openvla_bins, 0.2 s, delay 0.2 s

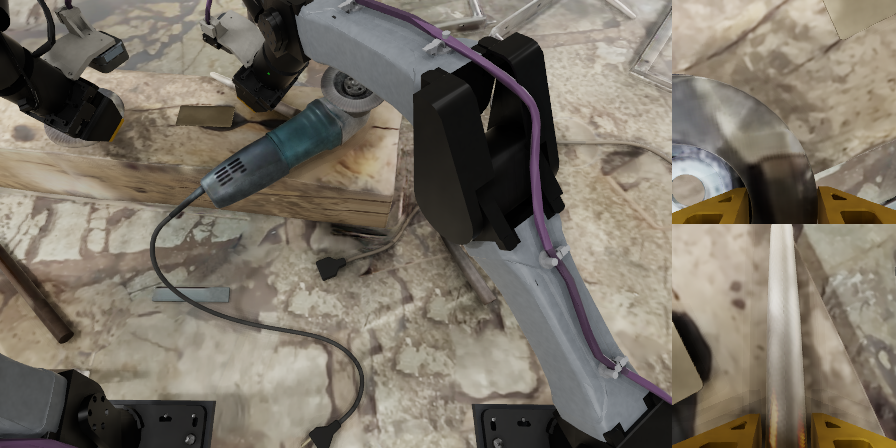R -126 -208 618, -45 7 89, 52 -79 33, 16. L -317 -137 531, 15 16 98, 88 43 -21, 24. Camera 638, -2 -41 -91

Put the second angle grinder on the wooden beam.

128 128 128 128 128 128 0 120 124 135 129 128 128 0
